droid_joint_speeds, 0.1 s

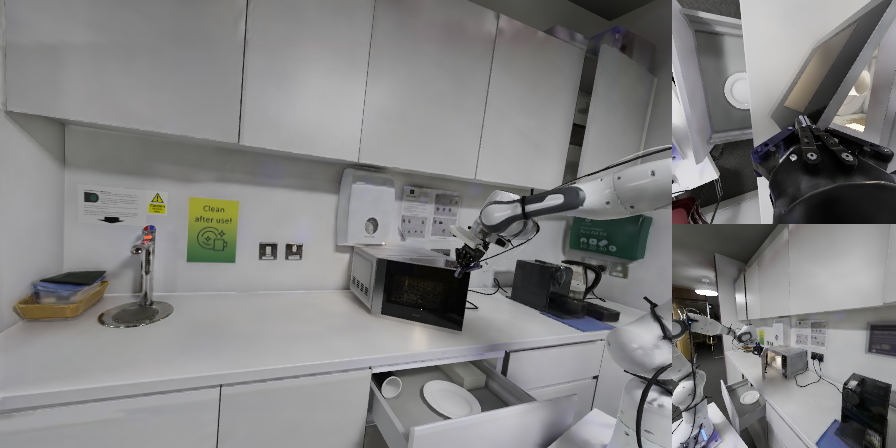R joints -22 -24 23 -136 18 133 90, 516 33 242, 35 7 -93, 92 -19 33, 1. Camera -119 958 480, 86 -50 -9, -49 -87 10

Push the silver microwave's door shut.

[-0.17, 0.58, -0.03, 0.54, -0.21, 0.00, -0.06, 1.00]
